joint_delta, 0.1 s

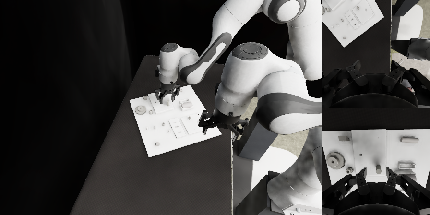R joints 11 29 5 -114 -6 144 31, 588 -78 64, 2 -1 -100, -83 -56 -1, 54. L joints 0 -41 1 -154 0 113 45, 329 251 306, 0 -1 -100, -100 -1 0, 85. Camera 407 676 890, 18 -63 -75, -96 -27 0

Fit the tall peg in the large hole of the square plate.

R488507508500509497477501
